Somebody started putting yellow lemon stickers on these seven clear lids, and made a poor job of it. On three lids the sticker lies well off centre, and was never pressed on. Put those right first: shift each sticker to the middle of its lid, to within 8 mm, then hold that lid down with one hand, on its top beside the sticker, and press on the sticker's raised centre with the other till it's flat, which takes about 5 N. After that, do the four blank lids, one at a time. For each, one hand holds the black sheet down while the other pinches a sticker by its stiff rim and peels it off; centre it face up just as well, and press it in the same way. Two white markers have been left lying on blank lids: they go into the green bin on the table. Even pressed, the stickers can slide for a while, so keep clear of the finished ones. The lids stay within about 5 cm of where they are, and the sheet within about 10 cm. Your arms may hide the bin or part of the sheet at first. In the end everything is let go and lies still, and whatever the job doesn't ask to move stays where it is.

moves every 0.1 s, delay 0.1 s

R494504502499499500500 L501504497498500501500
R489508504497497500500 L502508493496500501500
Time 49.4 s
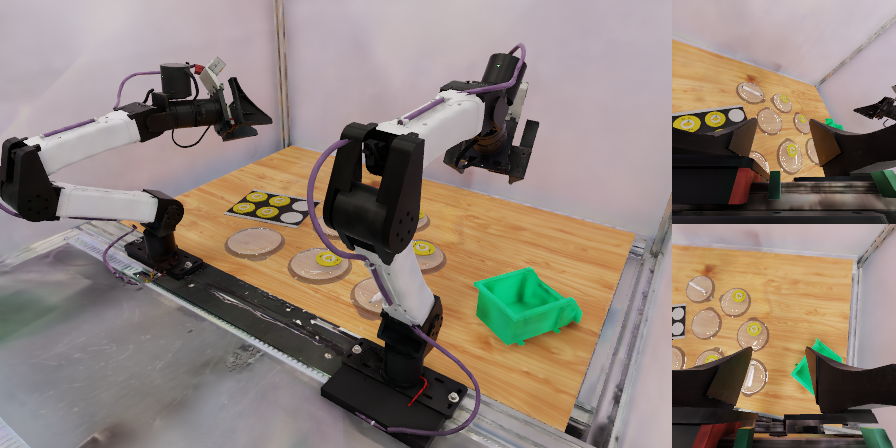C529 R568593463536555576589504454086 L456588522583508555550445433087

R477516507494494500500 L504516487492500502487
R468522509491492501500 L505523481489500503487
R468525508490492501500 L504524482488499503490
R468526507490493501500 L503526483487497503488
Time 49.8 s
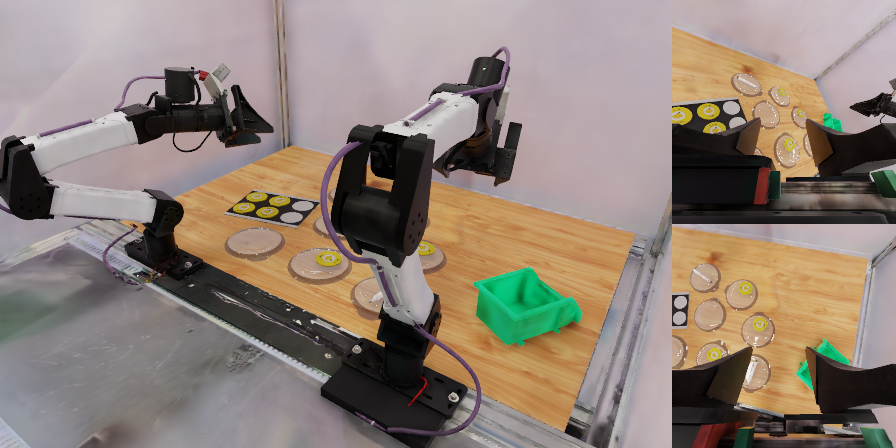C529 R560596466529558576593502462086 L458592517584514552550443435075

R469528507489494501500 L502526484486495503489
R466530508488494501500 L502527482485495503492
R477522506491497501500 L500519489489495502500
R478523505491498500500 L499519492489494502489
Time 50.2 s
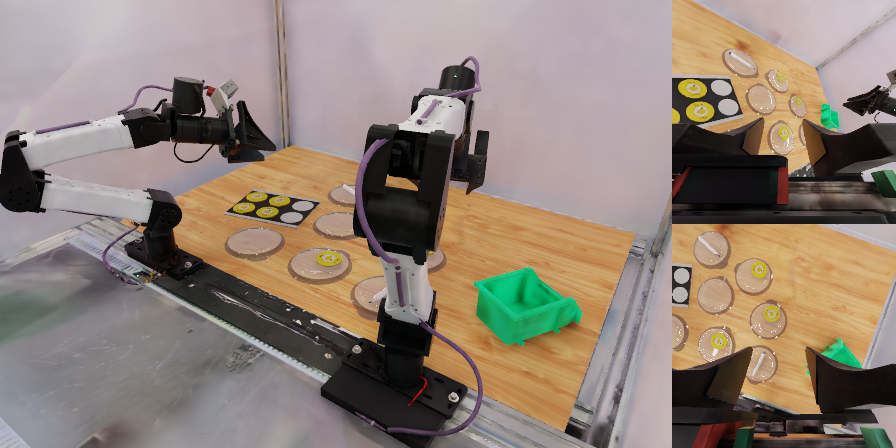C529 R548603469520566572596500474086 L460600510584525548551438441064

R477523505491497500500 L500520491488493502489
R469526508490495500500 L503524484487495503492
R476522506492496501500 L502519487489496502500
R477522505491497501495 L502521490489495503489
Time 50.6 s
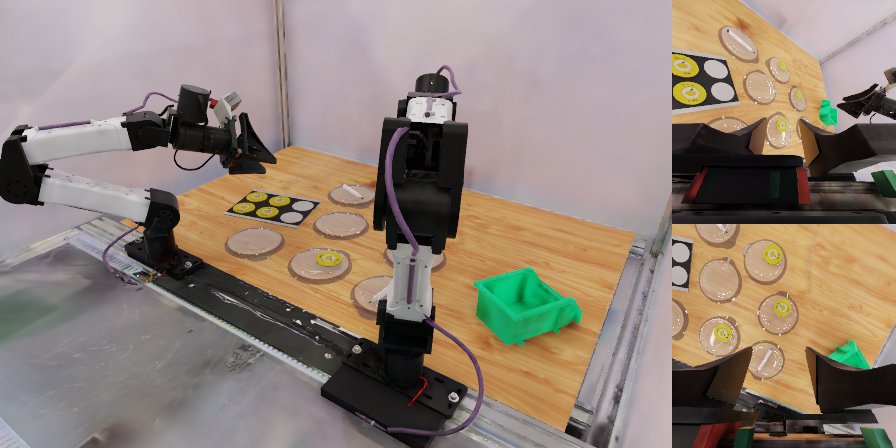C529 R539609472514572568598497482086 L461606505583532546554434448054

R476522505491497500495 L502523490488494503489
R468525508490495500500 L504527484486495504492
R474519506492496500500 L503521487489497503500
R477517507493497500500 L502521489489495503489
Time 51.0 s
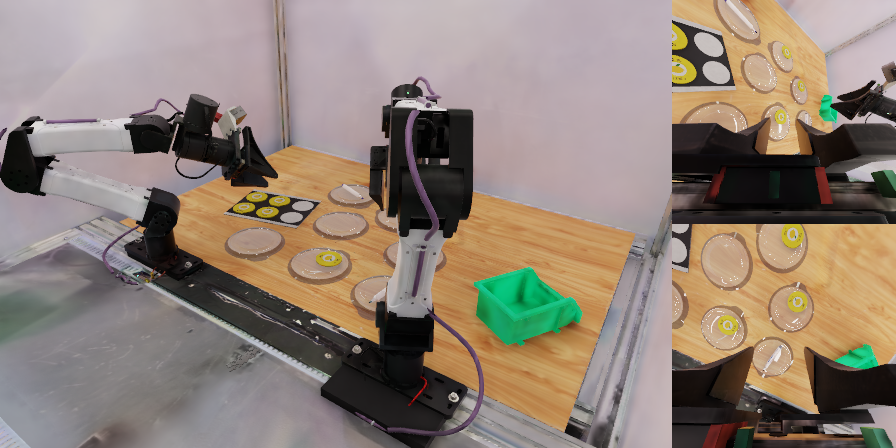C529 R530617474509579561599497490082 L462612500581540543557431456043

R477516509493497500500 L502521489489495503489
R469519512492494500500 L504525483487496503492
R474512511494495500500 L503521487490497503500
R475510511495496500500 L503520488489495503489
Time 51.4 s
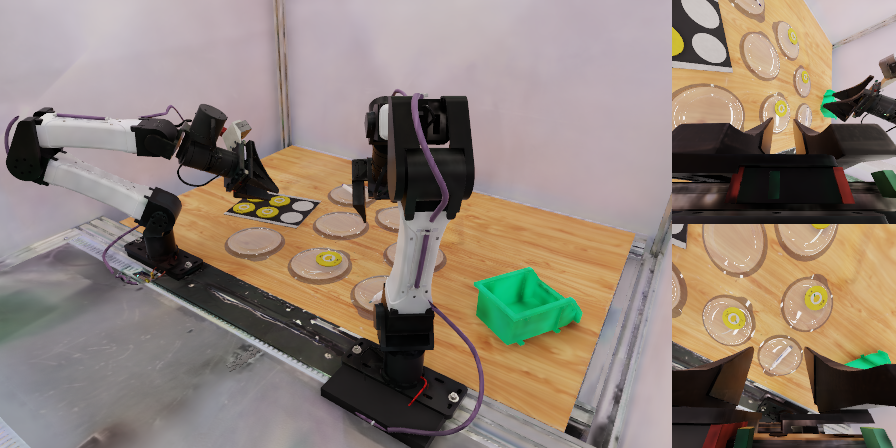C529 R522624476504584553600496498082 L463619495579547539560429463033

R474509513495496501500 L504519487488495502489
R466514515493494501500 L505524482487496503492
R473512511494495501500 L504519487490496502500
R473514509493495501495 L505517488490496501489
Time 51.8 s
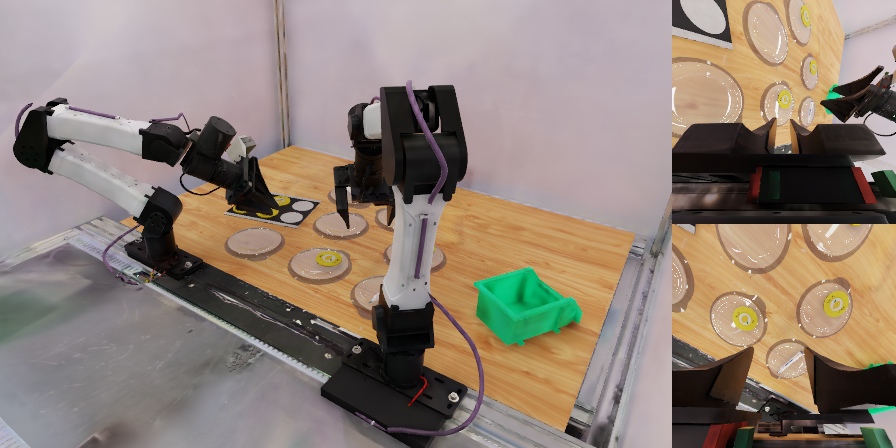C529 R514628479501587549600496505082 L464625491576555535564429471023

R472513509494495501495 L508514487489496499489
R464516513493493502500 L509519482487496500492
R470514508493494502500 L508514485490497500500
R474515507494495502500 L508513485490497499493
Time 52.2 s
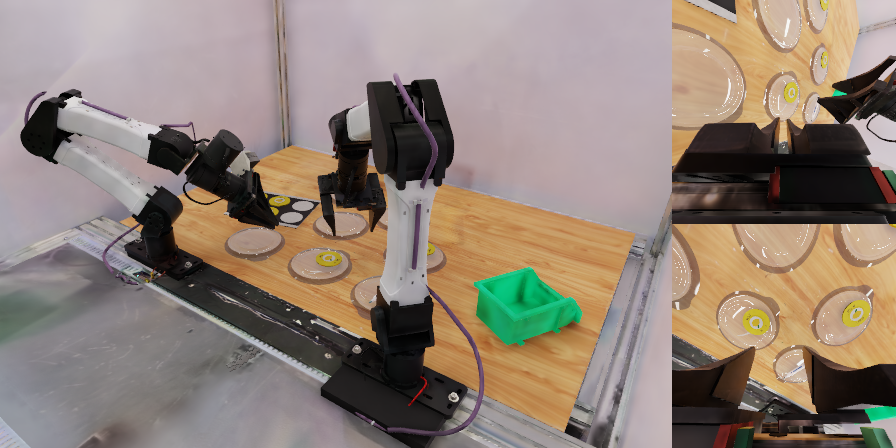C529 R505635482498591541599496514077 L465633486572563530569431480013

R479512506495497502500 L509509486490497497493
R478512507495496502500 L508511485490498497500
R478513506495496502500 L507511486491499498500
R481511505496497502500 L507508487491499498500
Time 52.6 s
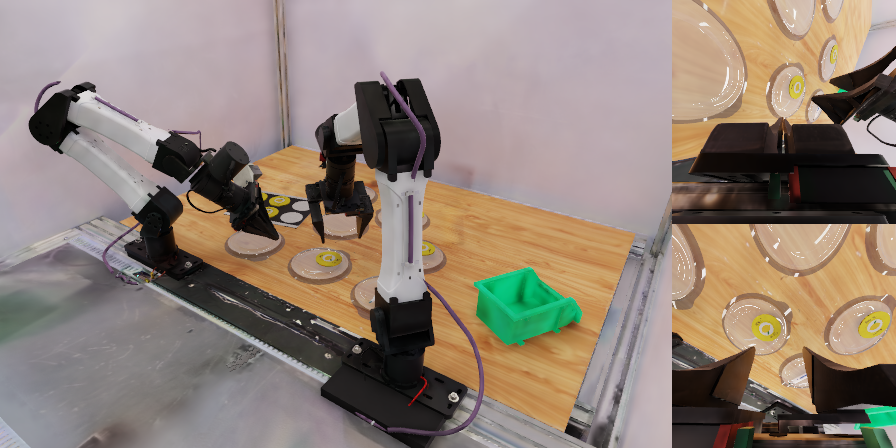C529 R499640484496594535598497519077 L466638483570566527571431486002

R485507504497498502500 L507504489493499497500
R488505504498499502500 L506503490494500497496
R489504503 L505503491495500498500
R491505503499499502500 L505503492496500498500
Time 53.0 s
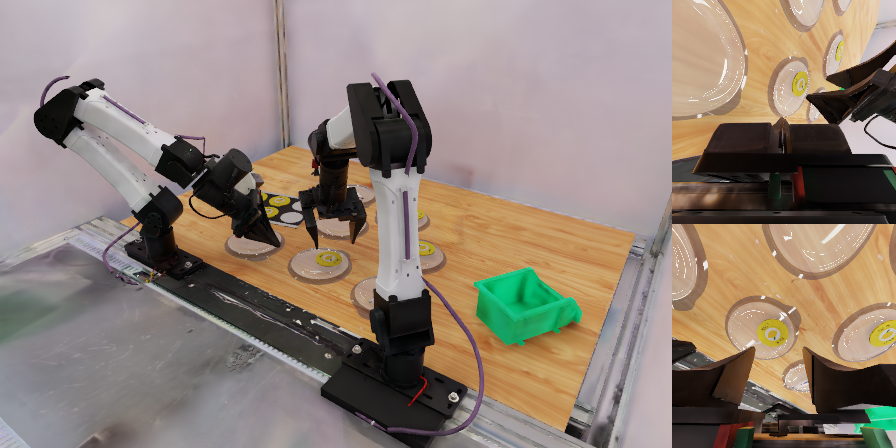C529 R496644485495595531598498521077 L467641481570568524571430491000

R490506503 L504504493496500498500
R490507504 L504505493496501498500
R491506504 L503503494497500498500
R492504503 L504500495497500498500
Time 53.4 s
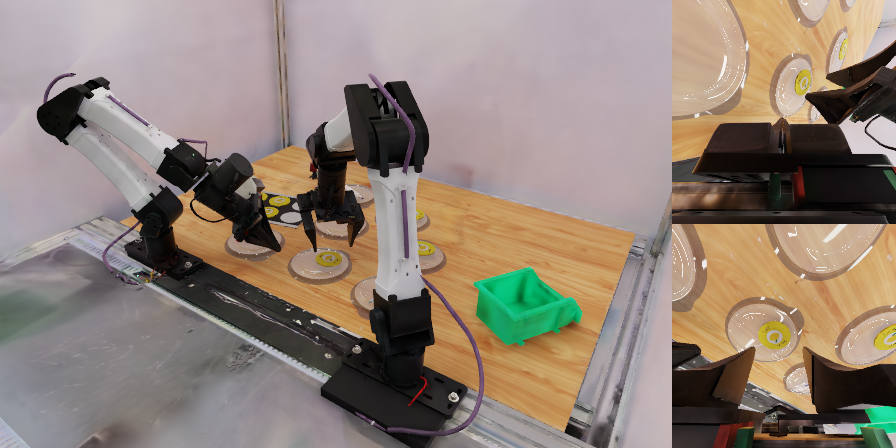C529 R495646485495595531598498522077 L467643480569569522571430492000

R494502502 L503498496498500498500
R494501501 L503497496
R495501500 L502497496
R495501500 L502497496
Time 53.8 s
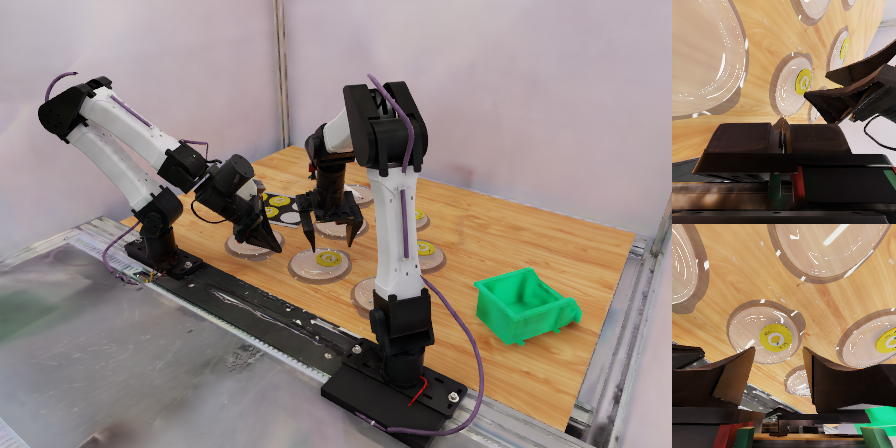C529 R495647486494595531597499522077 L467643479569569522571430493000

R497501500 L502498497
R498500501 L502498498
hold
hold
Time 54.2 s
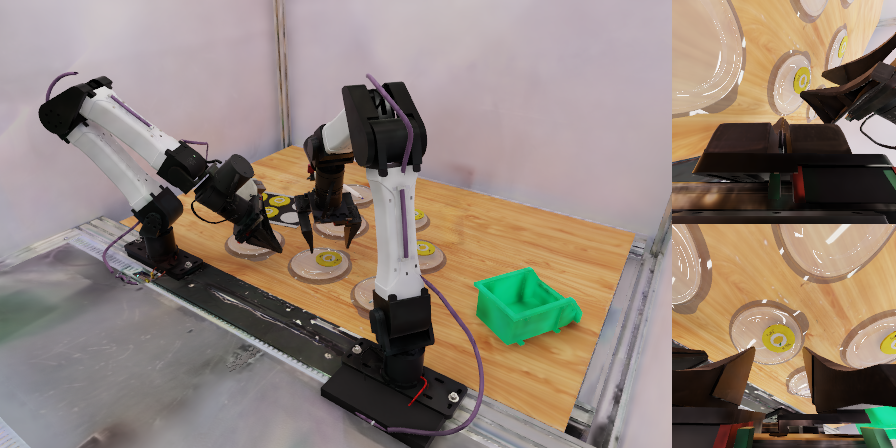C529 R494647485493595531598500522077 L468643478570568521570429494000

R500498501
R500498501
R500498501
hold
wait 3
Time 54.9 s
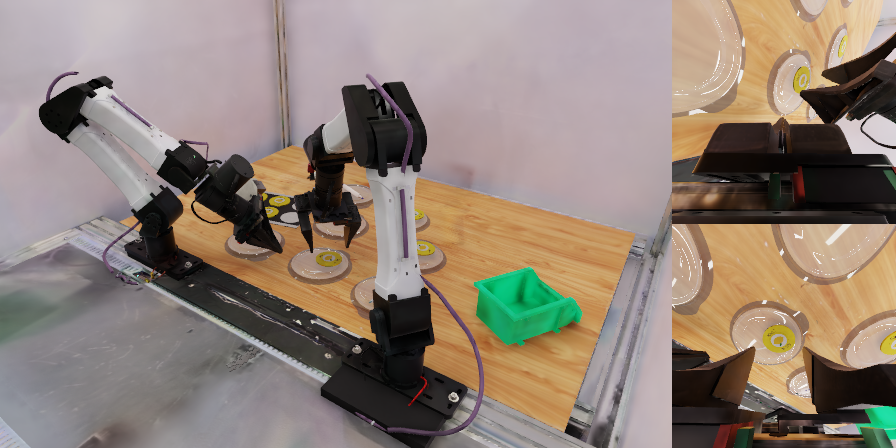C529 R493647486493595531598500522077 L468643478570568521570429494000

hold
R498500504
R496501508
R496502507
R498506502
R501509497497500499500
R502510496496500499500
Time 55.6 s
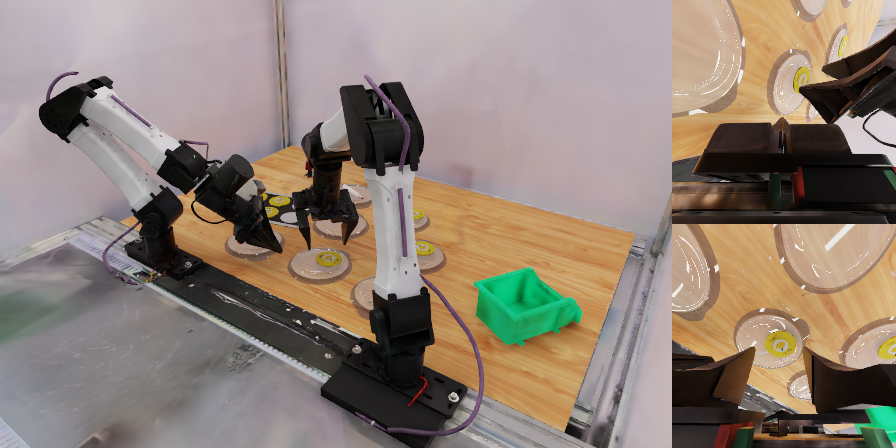C529 R492647488493594532597500522077 L468643478570568521570429494000

R502515495495500498500
R503518494494500498500
R503518494494500498500
R503516494494500498500
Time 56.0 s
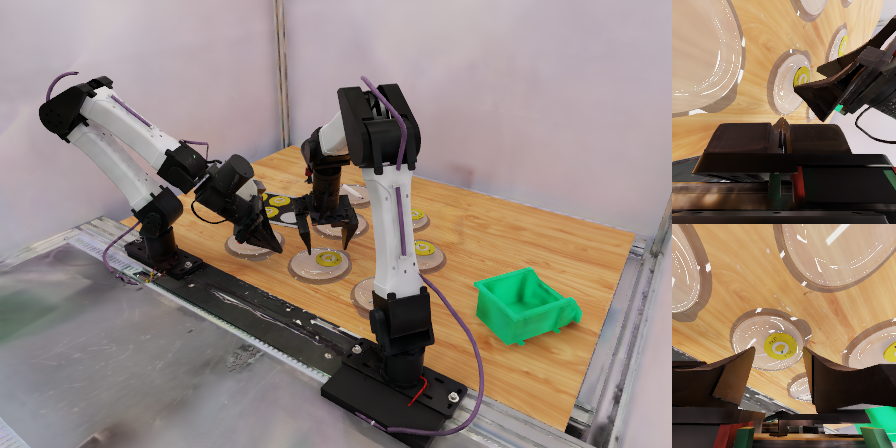C529 R492650487494596528597500522077 L468643478570568521570429494000

R503512495496500499500
R503509494496500499500
R504508493496500499500
R504510491495500499500
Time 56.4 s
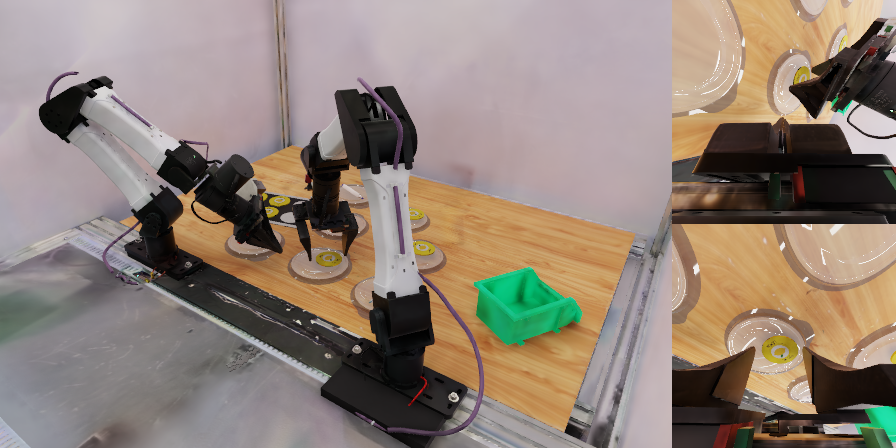C529 R493653487495597526597499522077 L468643478570568521570429494000

R505512489494500498500
R506513488494500498500
R506512488494500498500
R506512489494500498500
R506511489494500498500
R506511489494500498500
R506511489494500498494
R506511489495500498494
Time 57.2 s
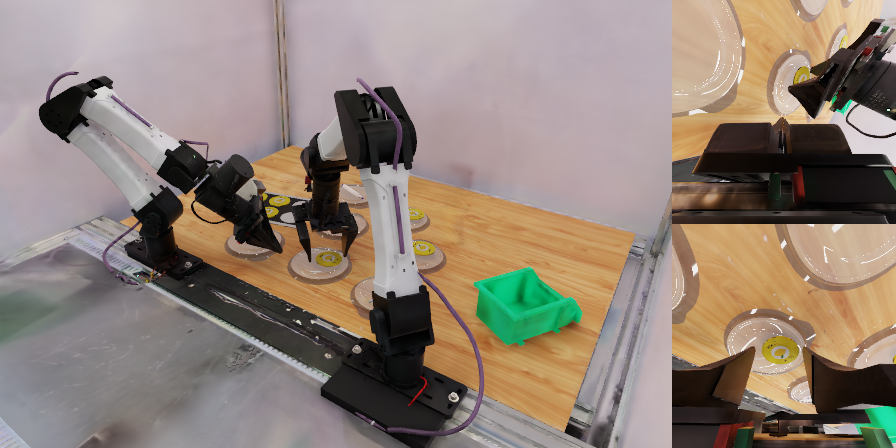C529 R492654487494597525597500523077 L468643478570568521570429494000

R506511489495500497487
R506511489495500497487
R506511489495500498487
R506511489495500498487
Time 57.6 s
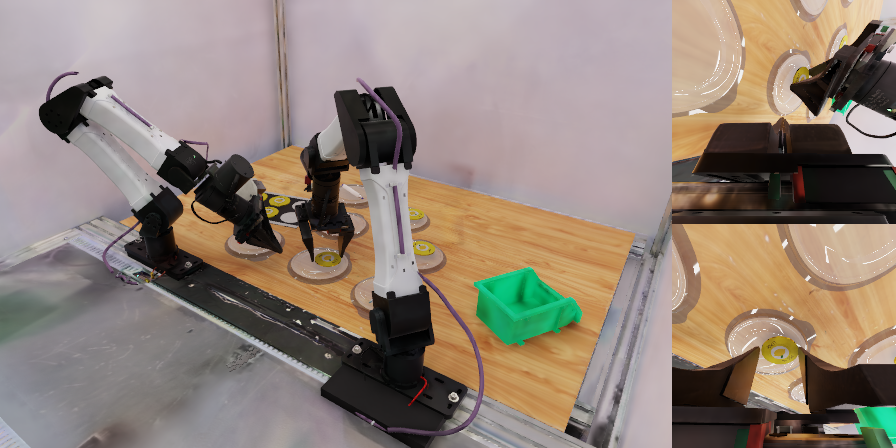C529 R492654487494597524597501523063 L468643478570568521570429494000

R506511489495500498487
R505511489495500497487
R506511489495500497494
R506511489495500497494
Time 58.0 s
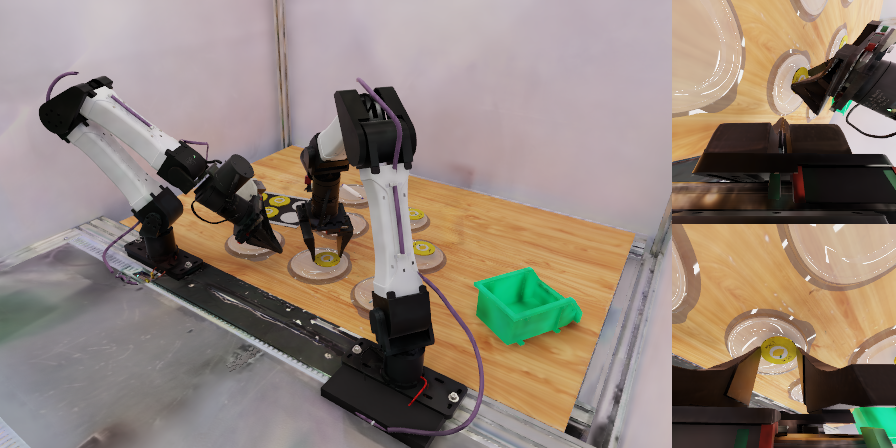C529 R492654487494597524597500523058 L468643478570568521570429494000

R506511489495500498494
R506511489495500498504
R506511489495500498500
R506511489495500498500
R506511489495500497500
R506511489495500497500
R505511489495500497500
R506511489495500498500
R504502494498500499500
R502494500501500500500
R500487505504500501500
R498479511507500502500
R497474514509500503500
R495468518512500503500
R496469517511500503500
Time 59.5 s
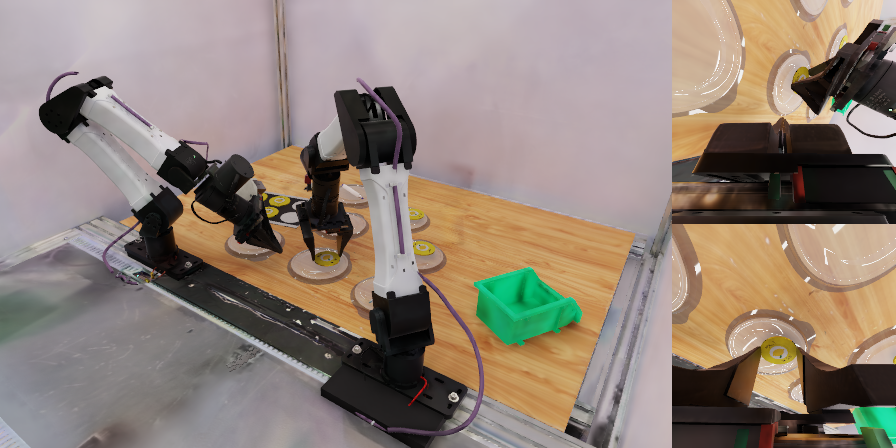C529 R492653487494597525597501523058 L468643478570568521570429494000

R496471515510500503500
R497475514509500503500
R498478511508500502500
R497481508507500502500
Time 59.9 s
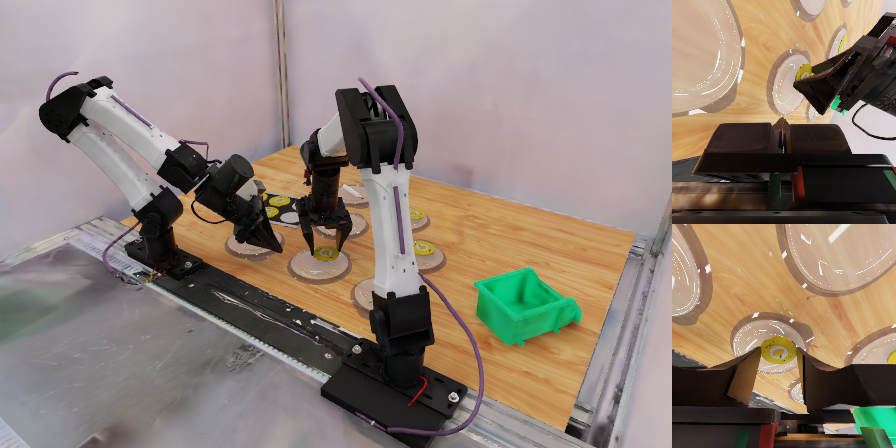C529 R491651489493596527597501523058 L468643478570568521570429494000

R496482506506500502500
R494487501504500501500
R492493496502500500500
R492495495
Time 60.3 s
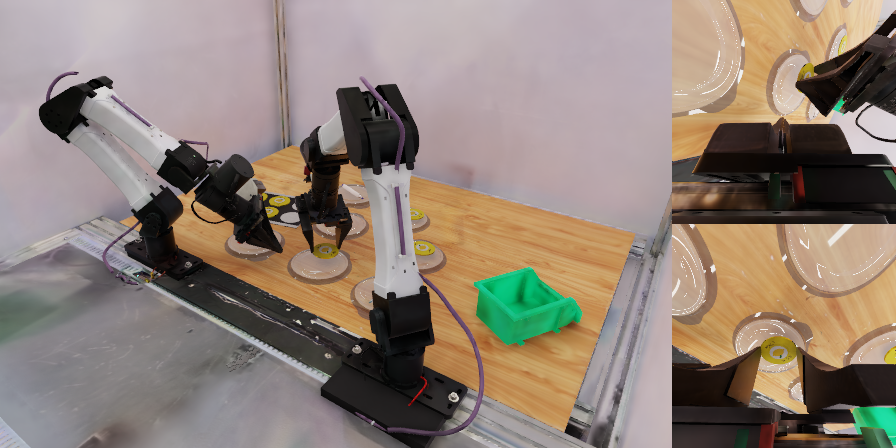C529 R491650489492595529597501523058 L468643478570568521570429494000

R493498493500501500500
R496500492499501499500
R498502491
R499502491
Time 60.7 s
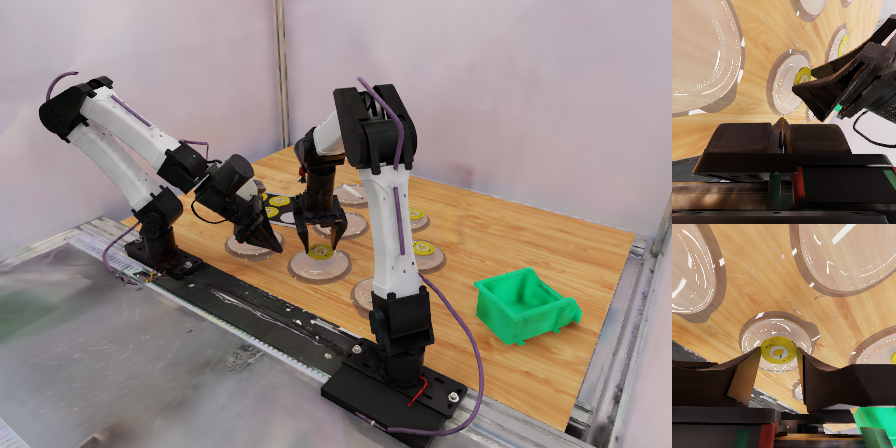C529 R488650488491595529597502524058 L468643478570568521570429494000

R500505491498501498500
R502507492497502498500
R502507493497502498500
R503508493497501497500
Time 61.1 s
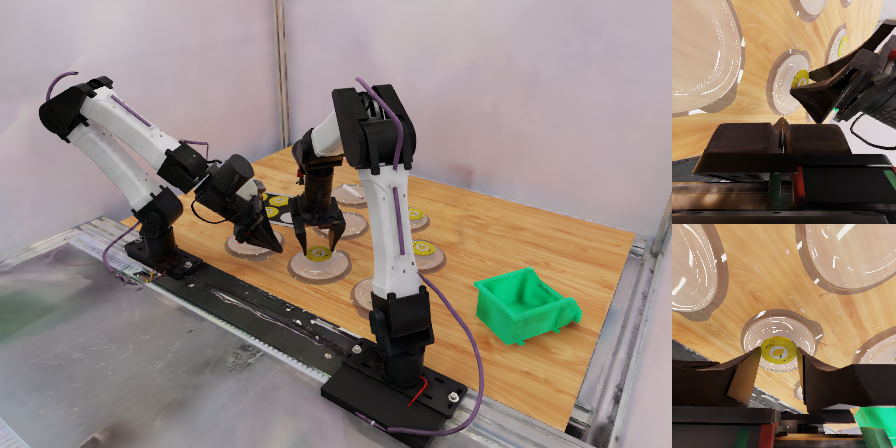C529 R487650487491596528597502524058 L468643478570568521570429494000

R503509493497501497500
R503509493497501497500
R503508494497501497500
R503508494498501497500
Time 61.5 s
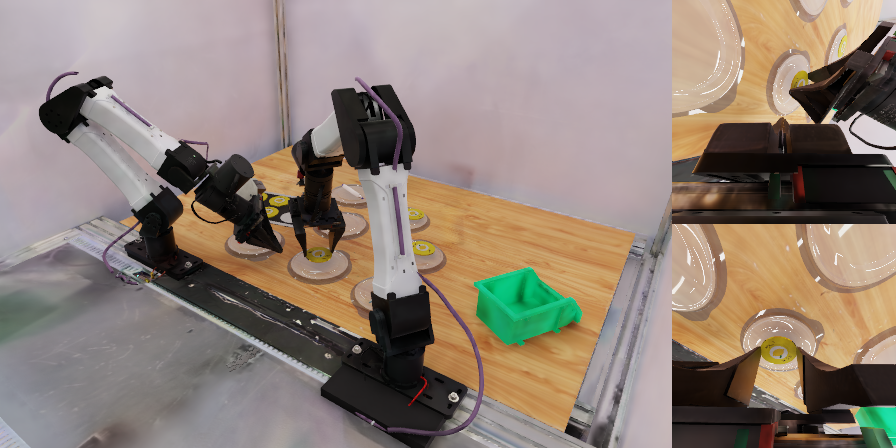C529 R487651486492596527597502523058 L468643478570568521570429494000

R503507495498501497500
R503506495498501498500
R503506495
R503505496
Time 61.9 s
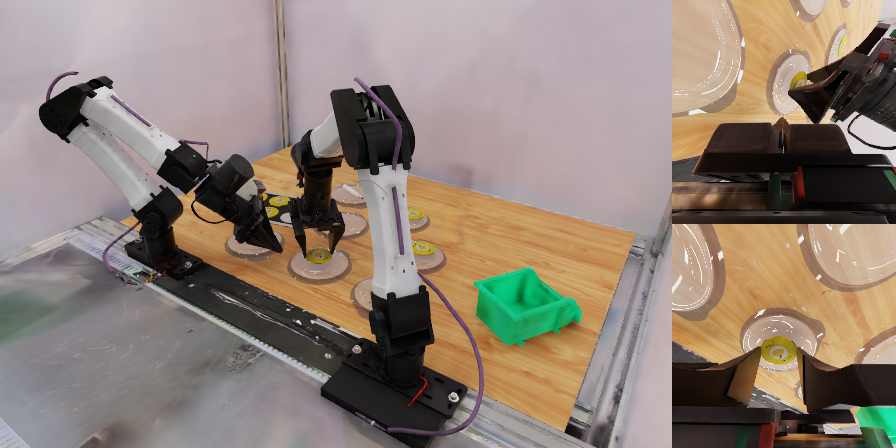C529 R487651486492596526597501523058 L468643478570568521570429494000

R503504497
R502502498
hold
hold
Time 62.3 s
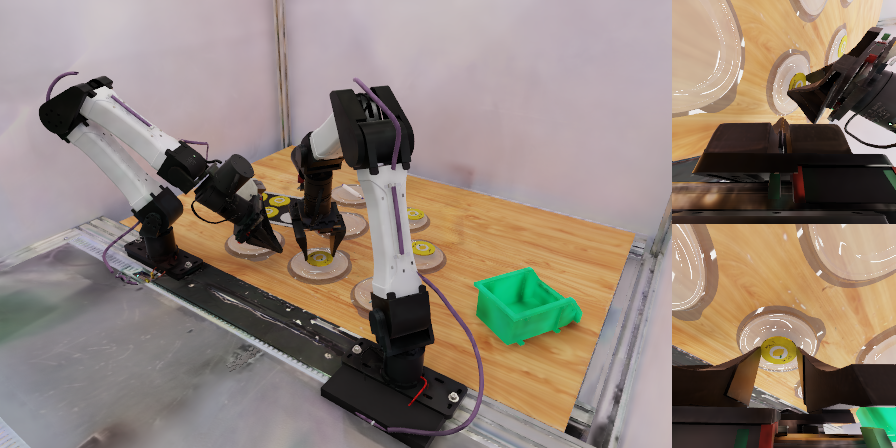C529 R488652485494597525597500522058 L468643478570568521570429494000

hold
R500500500500500500515
R500500500500500500515
R500500500500500500512
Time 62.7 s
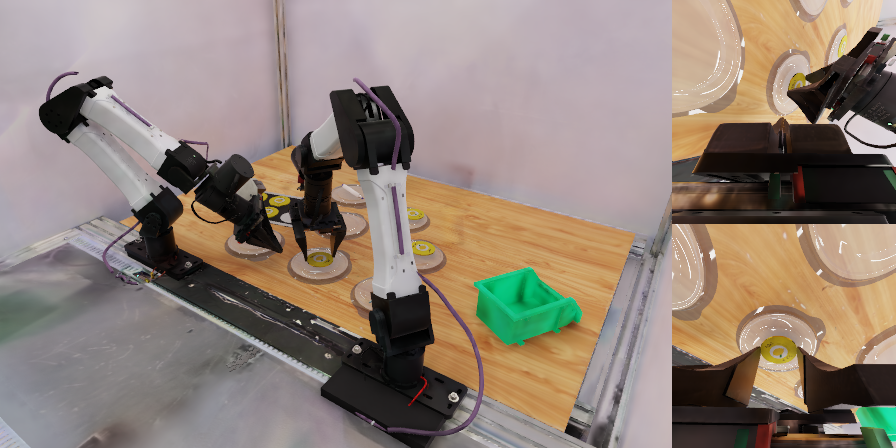C529 R488652485494597525597500522065 L468643478570568521570429494000

hold
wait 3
R499491502503500501500
R498483504505500502500
R498479505506500502500
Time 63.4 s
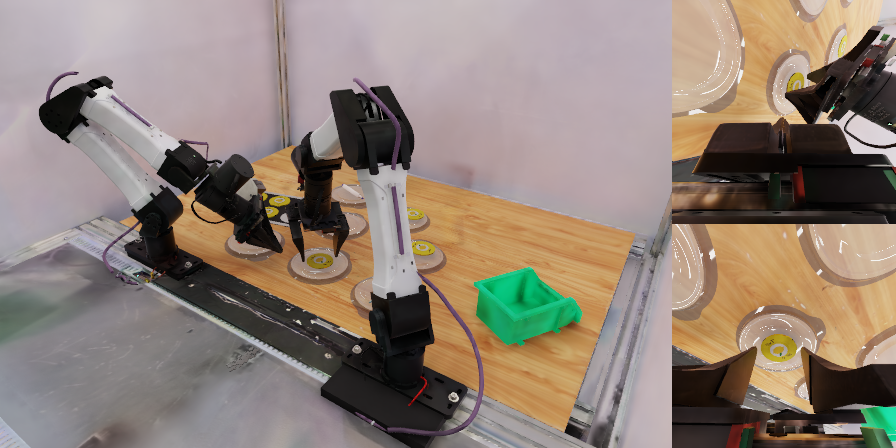C529 R488653485494597525597500522072 L468643478570568521570429494000

R497475507508500503500
R497476506507500503500
R497479505506500503500
R498484505505500502500
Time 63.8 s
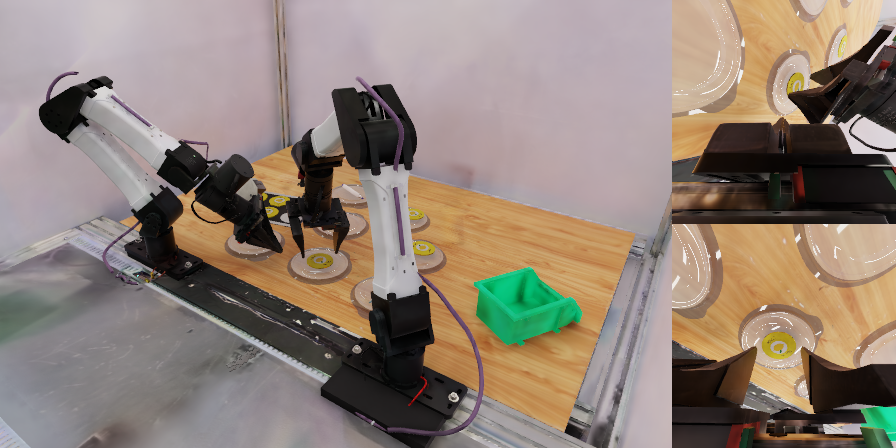C529 R488650485493596527597501522072 L468643478570568521570429494000

R498487504504500502500
R498487504504500502500
R498487504504500502500
R498488503504500502494 L504501502500500498500
R498492503503500501494 L509503503500500497500
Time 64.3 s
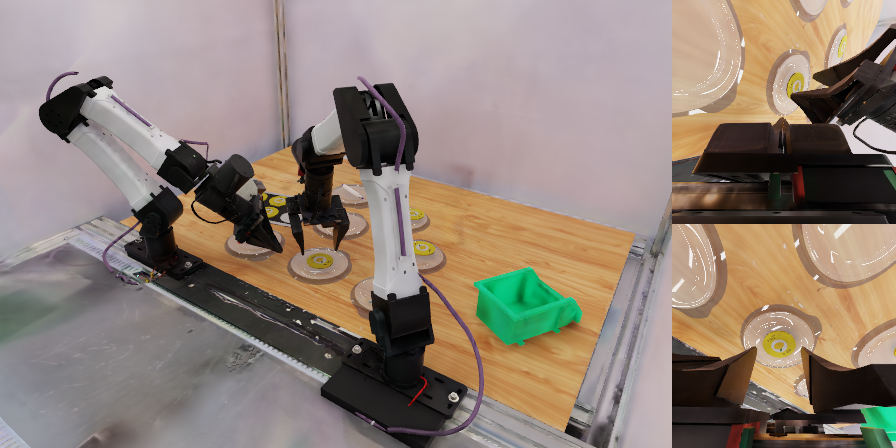C529 R488648486492595529597501522071 L468643478570568521570429494000

R499498501501500500487 L517505505499500495500
R499503500500499500487 L523506506499501493500
R499506499499499499487 L525506507499501491500
R499508499499499499487 L525504504499502489500
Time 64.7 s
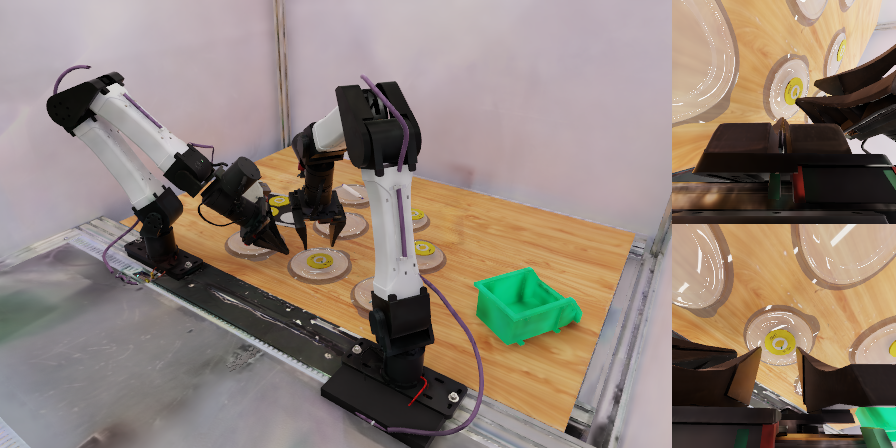C529 R488646486492595531598501522055 L472645480571567522570429495000

R499508499498500499487 L517501501499503491500
R500509499498500499487 L512496499499503491500
R500509499498500499487 L506494499499503493500
R500509499498500499487 L501498499499503496500
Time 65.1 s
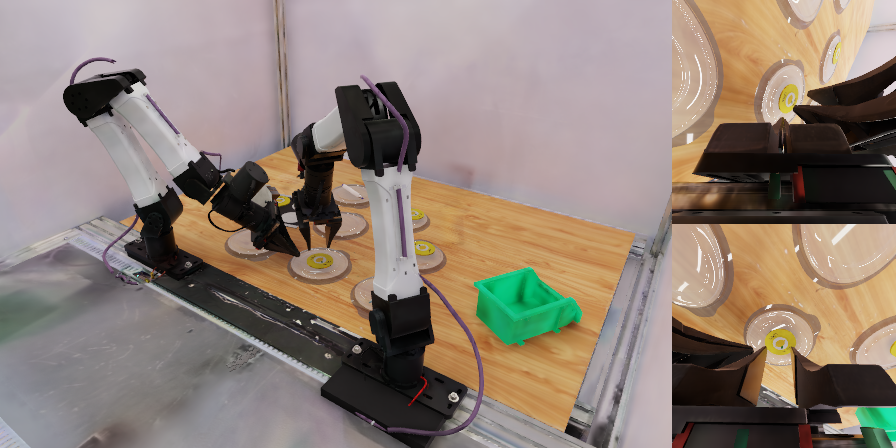C529 R488646486492595531597501522038 L477646480574563522565425495000

R500509499498500499487 L496507500499503500500
R500509499498500499487 L493513500500502503500
R500509499498500499487 L492518500500502506500
R500509499499500499488 L492520500500502507500
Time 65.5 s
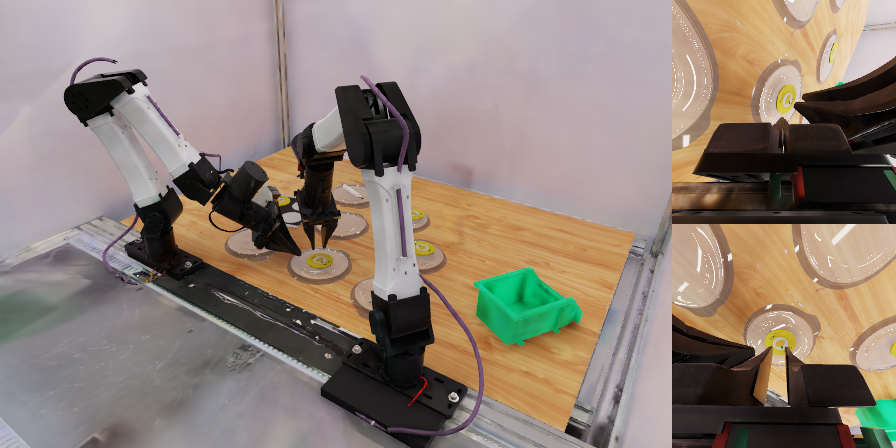C529 R488646486492595531597501522019 L477647481575563521565424495000

R500508499499500499490 L491522500500501508500
R500507500499500499492 L490523500500501508500
R500503502500500500494 L488520501501501508500
R500500502 L487517501501501507500
